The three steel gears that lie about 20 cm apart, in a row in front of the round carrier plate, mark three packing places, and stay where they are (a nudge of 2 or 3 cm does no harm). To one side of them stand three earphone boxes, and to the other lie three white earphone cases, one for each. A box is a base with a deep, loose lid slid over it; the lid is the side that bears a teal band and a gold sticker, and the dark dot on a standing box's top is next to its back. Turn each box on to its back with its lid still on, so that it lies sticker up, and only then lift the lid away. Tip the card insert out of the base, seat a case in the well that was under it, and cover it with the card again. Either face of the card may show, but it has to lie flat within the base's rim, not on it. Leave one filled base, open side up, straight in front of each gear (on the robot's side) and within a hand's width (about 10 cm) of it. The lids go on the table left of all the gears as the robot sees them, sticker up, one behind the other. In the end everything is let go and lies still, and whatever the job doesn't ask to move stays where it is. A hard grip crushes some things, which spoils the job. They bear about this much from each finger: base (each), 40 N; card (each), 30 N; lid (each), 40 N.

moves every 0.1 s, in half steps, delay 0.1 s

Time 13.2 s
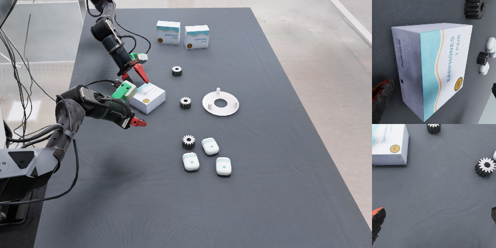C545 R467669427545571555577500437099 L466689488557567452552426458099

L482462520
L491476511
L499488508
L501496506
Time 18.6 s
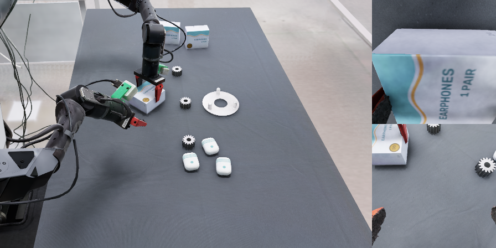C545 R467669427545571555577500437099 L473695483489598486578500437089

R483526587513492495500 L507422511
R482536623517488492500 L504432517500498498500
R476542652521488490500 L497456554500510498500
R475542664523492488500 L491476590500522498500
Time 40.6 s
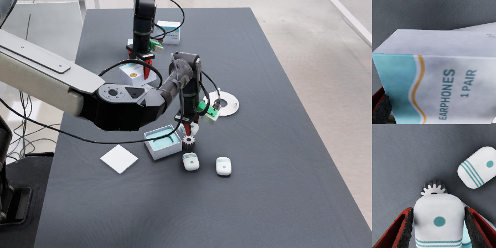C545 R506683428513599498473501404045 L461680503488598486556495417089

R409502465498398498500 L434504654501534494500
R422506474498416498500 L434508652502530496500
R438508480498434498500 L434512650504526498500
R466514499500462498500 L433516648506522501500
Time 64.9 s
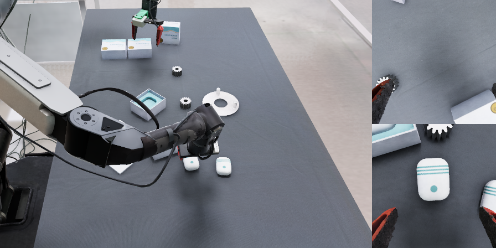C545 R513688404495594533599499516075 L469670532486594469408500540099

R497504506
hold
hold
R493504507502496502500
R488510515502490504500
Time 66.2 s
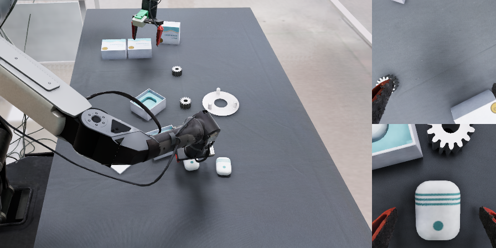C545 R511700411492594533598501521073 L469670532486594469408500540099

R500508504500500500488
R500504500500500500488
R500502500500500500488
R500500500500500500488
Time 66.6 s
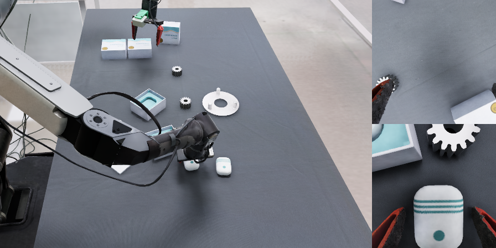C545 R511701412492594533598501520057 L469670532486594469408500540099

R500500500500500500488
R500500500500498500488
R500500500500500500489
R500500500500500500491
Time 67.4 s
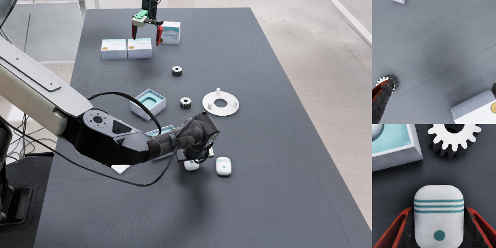C545 R511700412492594533598501521045 L469670532486594469408500540099

R501400506
R482416534494504499500
R463442563488510501500
R438466600484516500500
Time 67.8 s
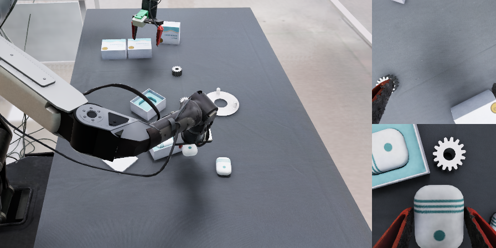C545 R508687416493595530599502516045 L469670532486594469408500540099

R421480627480524500500
R409486640486528495500
R409488644491532489500
R406496637501540490500
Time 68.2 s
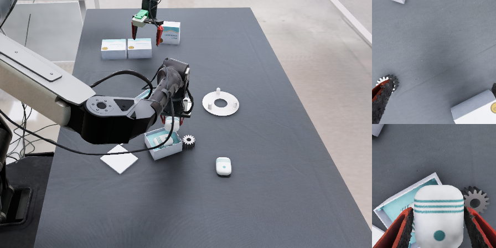C545 R494683438501598519599502489045 L469670532486594469408500540099

R404502637507544491500
R406506631515550493500
R408506629523554494500
R432510598520540498500
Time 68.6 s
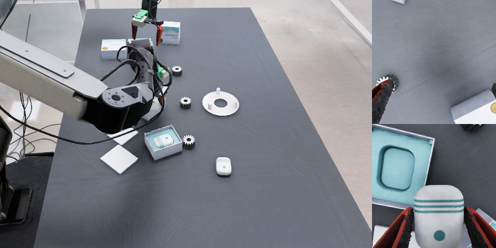C545 R479683462516596521586497449045 L469670532486594469408500540099

R453516568514524499500
R483518532506514499500
R497520514
R500512504
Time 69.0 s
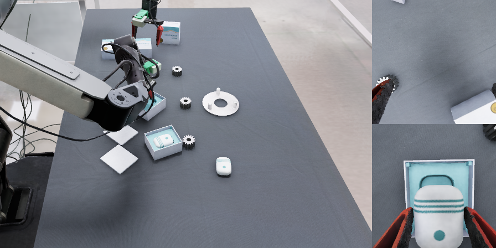C545 R472686473521594526576501435045 L469670532486594469408500540099

R502504502
hold
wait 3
R504508504
R505520509
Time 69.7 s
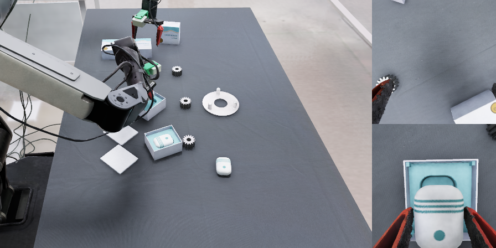C545 R472687473521594526576501435045 L469670532486594469408500540099

R505532511
R499538508
R499532506502498500500
R500524502
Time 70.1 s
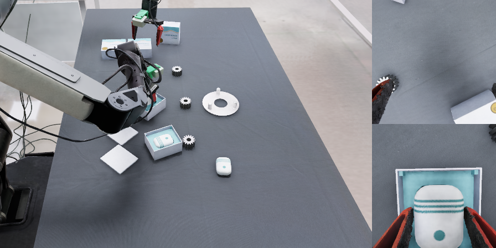C545 R474692475522594526576500435045 L469670532486594469408500540099

R498512500500500500514
R498506498500500500506
hold
hold
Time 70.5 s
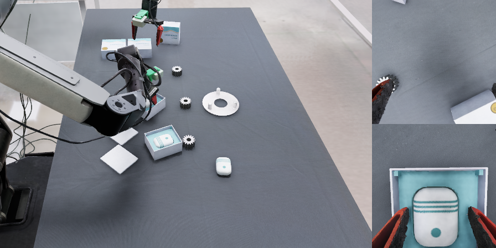C545 R474695475522594527577500436053 L469670532486594469408500540099

hold
hold
R504482498
R508462499500502498500
R505450492498494498500
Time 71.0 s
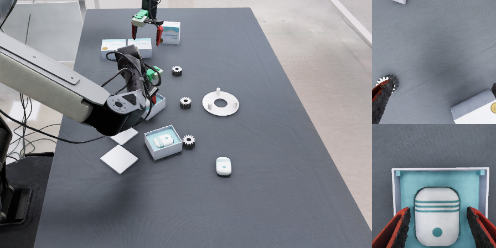C545 R474692476522594527576501436051 L469670532486594469408500540099

R502448484496486498500
R492466459490458501500
R482482438486434503500
R474492417485418505540
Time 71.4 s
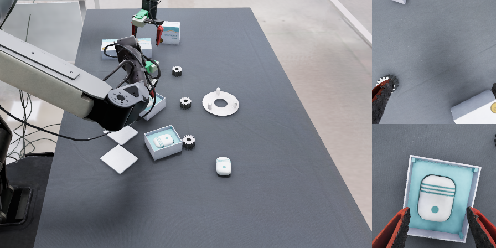C545 R471686470513595527593498463051 L469670532486594469408500540099

R469494408487406505540
R464494400497402508532
R462494398503400512513
R462496400511410513500
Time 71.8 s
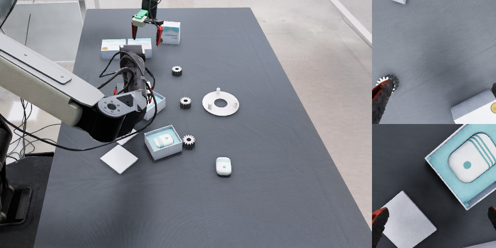C545 R462685454487596525592502539096 L469670532486594469408500540099

R461496410519418514500
R470508435515446512500
R478518460509470507500
R485524484506486505500
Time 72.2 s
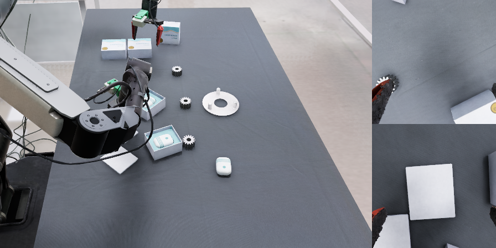C545 R456685442471592525565500576097 L469670532486594469408500540099

R490522495
R496514500
R496508500
hold
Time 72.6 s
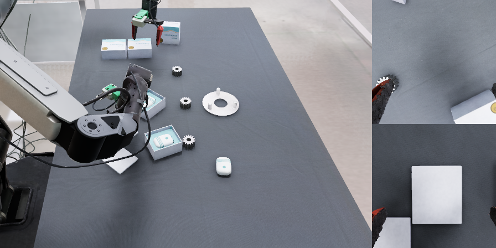C545 R454688442468591526564500577097 L469670532486594469408500540099

hold
hold
R502510498
R504518496
R502530498
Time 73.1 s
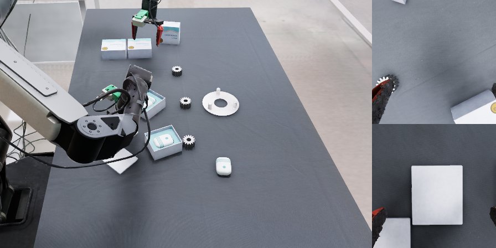C545 R455689441468591526564500577097 L469670532486594469408500540099

R500536502
R491536507
R487532511
R483530512
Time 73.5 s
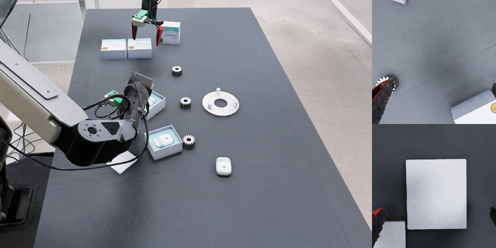C545 R455695441469592526564500576097 L469670532486594469408500540099

R485532511
R485532511
R487532511
R489524509
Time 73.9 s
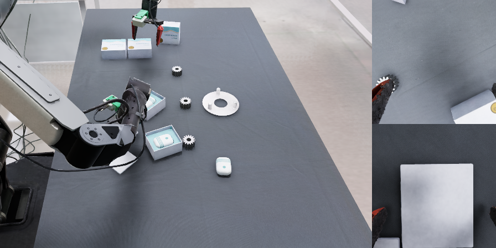C545 R453700443469592526564500577097 L469670532486594469408500540099

R493516507
R495508506
R498506504
R496504502500500500494
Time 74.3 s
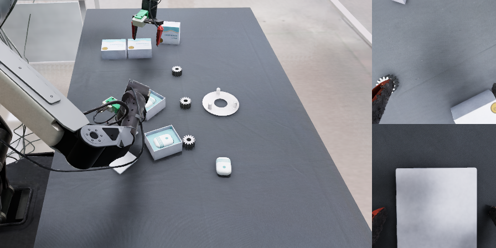C545 R452703444469591526564500577097 L469670532486594469408500540099

R496506502500500500494
R496506502500500500488
R496504500500500500488
R496504500500500500488
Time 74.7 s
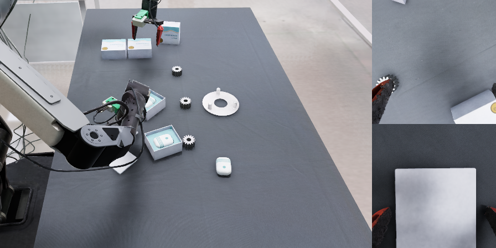C545 R452703444469591526564500577083 L469670532486594469408500540099

R498504500500500500488
R498504500500500500489
R498504500500500500491
R498504500500500500494
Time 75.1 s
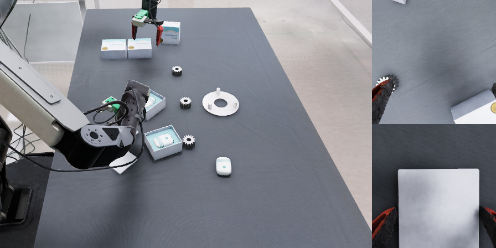C545 R452703444469591526564500577077 L469670532486594469408500540099

R498504500500500500494
R500486500502498500504
R504466500502496498500
R511436509496508496500
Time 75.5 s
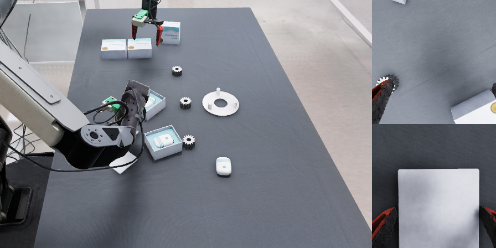C545 R452702444468591526564500577077 L469670532486594469408500540099

R518412516493520493500
R537408528483550486500
R549412535476576481500
R555428548480588480500
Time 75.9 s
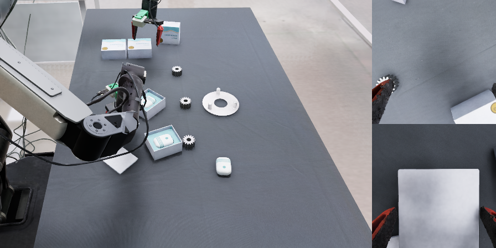C545 R455690447479595523584505553077 L469670532486594469408500540099

R557442556484596480500
R561464556489602485500
R558474560497602486500
R551486553501588488500
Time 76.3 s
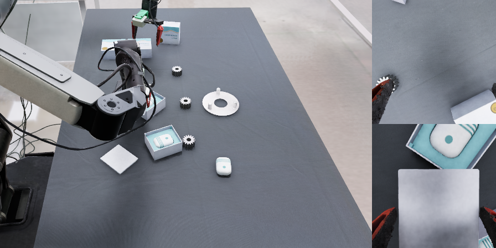C545 R467682455505598517598499480077 L469670532486594469408500540099

R542492546503574490500
R524502537503544494500
R509510529500518496500
R502514524500506498500
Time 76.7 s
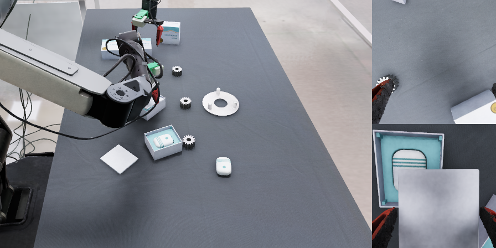C545 R475682463518597513579494439077 L469670532486594469408500540099

R498516524
R498514522
R500510518
R501502510
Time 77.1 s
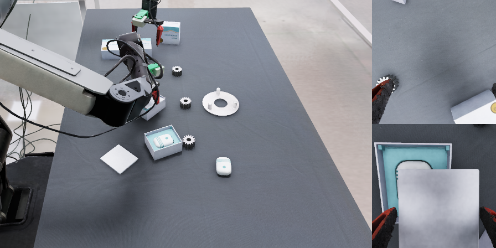C545 R475686467519597513577493437077 L469670532486594469408500540099

R502498504
R502494500
R502494500
R502494500
R502494500
R502496500
hold
R499502508
R496508518
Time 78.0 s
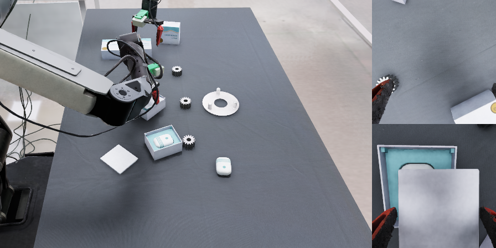C545 R474686468519597513578494437077 L469670532486594469408500540099

R496514524
R497516526
R495516526
R496512524500498498500
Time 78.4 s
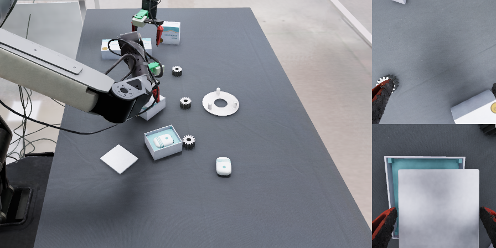C545 R475688472519597513577493437077 L469670532486594469408500540099

R496508522
R496506518
R499504512
R499504508500502500500
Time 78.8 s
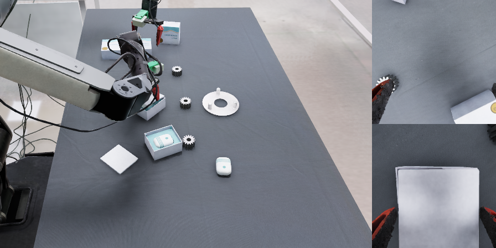C545 R474689475520597513578493438077 L469670532486594469408500540099

R499504506
R500502504
hold
hold
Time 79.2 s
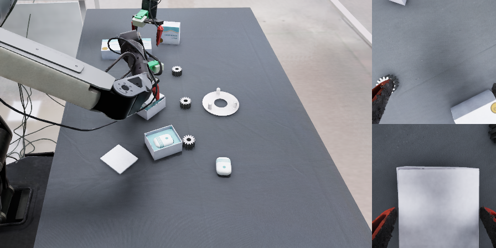C545 R474689476520597513578492438077 L469670532486594469408500540099

hold
R500502500500500500524
R500502500500500500524
R500502500500500500515
hold
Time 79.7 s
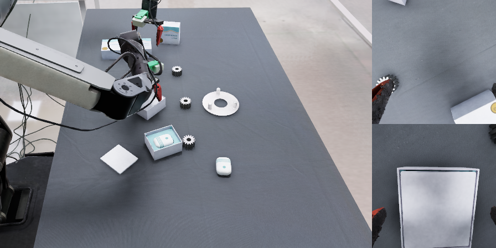C545 R474689476520597513578492437099 L469670532486594469408500540099

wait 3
R502490498
R504478496
R496464483510502497500
R489450473521504494500
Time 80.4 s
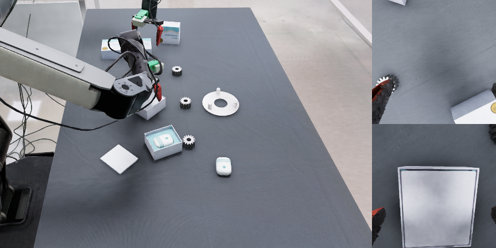C545 R473688476520597514577494437099 L469670532486594469408500540099

R489458467523504494500
R497470468519504492500
R500484478511504495500
R499494486
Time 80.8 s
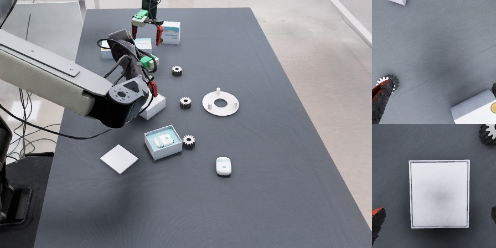C545 R471681473524593527576500435099 L469670532486594469408500540099

R503498494
hold
hold
hold
hold
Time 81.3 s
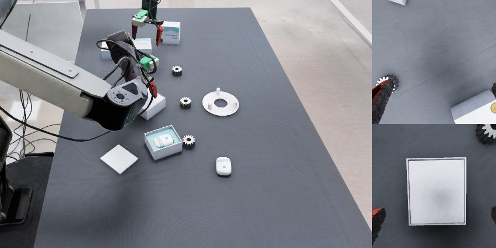C545 R471681472524593528576500435099 L469670532486594469408500540099

hold
R500500484498492500500 L502504484500504500500
R501500470494484499500 L503506468500506500500
R497502429484456500500 L509516431500512502500
R492504401476430502500 L514524403498516502500
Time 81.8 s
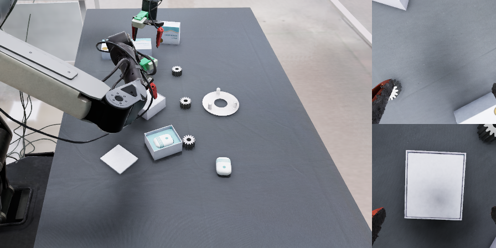C545 R470681467519594527587497451099 L471670527486594469410501543099

R487508366477414506500 L515530375498520502500
R483508350479404510500 L516534363498520504500
R479510335488406515500 L518534359498522504500
R475510333500408518500 L516534359498522502500
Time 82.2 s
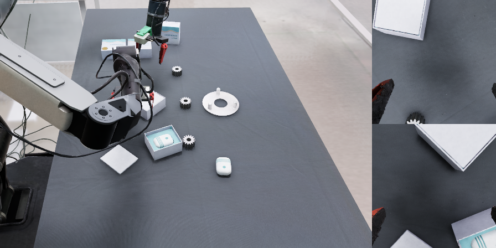C545 R464682446498598522599499514099 L474675507482593470415500552099

R474510339512420517500 L513534371498520502500
R474512343520430518500 L510532380498520502500
R477520387519454514500 L504534418498514502500
R483526428513476509500 L497534447500508502500
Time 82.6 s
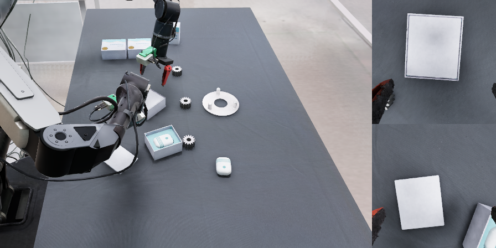C545 R458683419474594524570502571099 L478680484478593471422501563099

R487526473508488505500 L494530479
R491526491502498504500 L497524494
R496518500 L496514498
R500510500 L498508500
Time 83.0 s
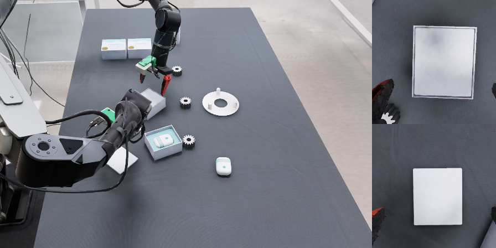C545 R456687413469591526565501576099 L478685480476593471423500564099

R502504502 L498506498
L498506500
L498504500
L498504500
L498504500
hold
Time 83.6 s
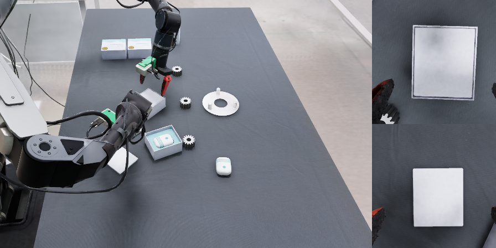C545 R456688413469591526564501576099 L478685480476593471423500564099

hold
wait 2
R500508502 L496506500
R502518502 L492514499
R502522502 L488526495
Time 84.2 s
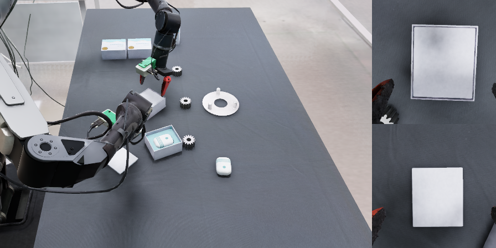C545 R456689413469591526564500577099 L478687480476593472423500564099

R502524500502498502500 L487534491
R500530502 L485538486
R496536502 L487538485
R489536507 L489538485
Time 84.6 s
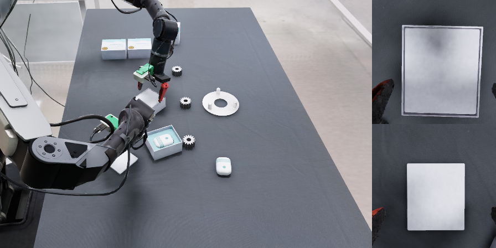C545 R457694413468591526564500577099 L476692479476593472424500564099

R485534509 L489538485
R485534511 L493526489
R485534511 L497516494
R489526507 L500506498498500498494
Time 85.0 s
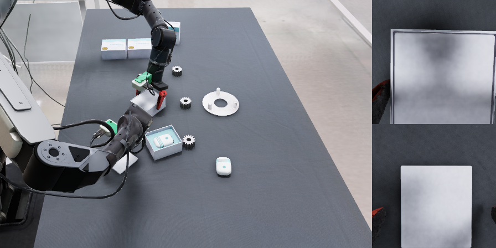C545 R456700415468591526563500577099 L474699477476593472424499564099

R493516505 L500502498498500498494
R498508504 L500500500500500500488
R498504502 L498500498500500500488
R500504502500502498494 L498500498500500500488
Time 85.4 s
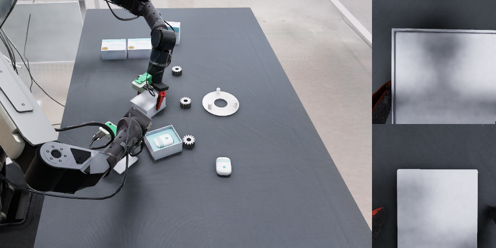C545 R455702415468591526563500577099 L474699476477593472424500564087

R500504502500502498494 L500500500500500500489
R498504502500500500488 L500500502500500500491
R498504502500500500488 L500500500500500500494
R498504502500500500488 L500500500500500500494
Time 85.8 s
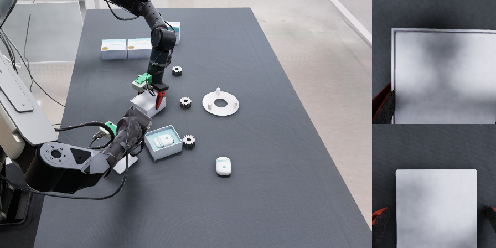C545 R455702416468591526564500577085 L474699476477593472424500564083

R498504500500500500488 L500500500500500500504
R498504500500500500488
R498504500500500500491
R498504500500500500494
